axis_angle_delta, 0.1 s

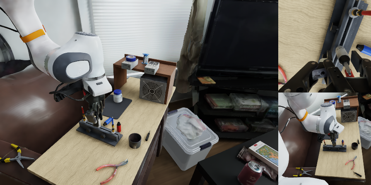R 453 -72 299, -1 0 -100, 98 21 -1, 40. Camera 45 -392 744, 81 29 -52, 36 -93 4

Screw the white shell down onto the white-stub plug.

position: 0.0 0.2 0.3; rotation: 0.32 -0.92 0.22 0.3
